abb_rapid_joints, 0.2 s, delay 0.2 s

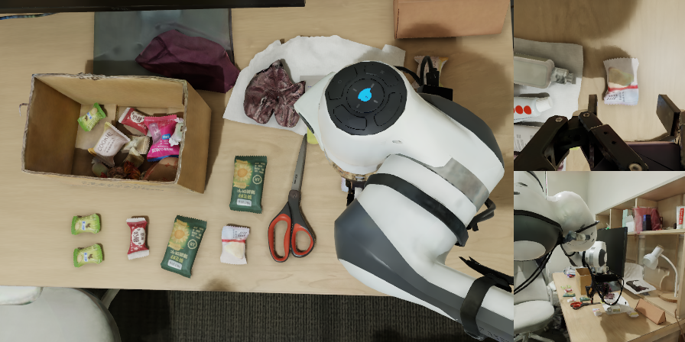R joints -52 59 69 -109 -64 116 -31, 600 81 68, -2 -2 -100, -97 23 2, 61. Camera 469 132 868, 19 12 -97, -14 -98 -15
MoveAbsJ [-51.7,59.5,69.0,-108.8,-64.3,115.8,-30.7], vmax, fine, tool0;
g_MoveTo 60.9;

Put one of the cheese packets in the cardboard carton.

MoveAbsJ [-54.3,59.7,69.1,-111.5,-66.0,118.5,-32.1], vmax, fine, tool0;
g_MoveTo 61.3;
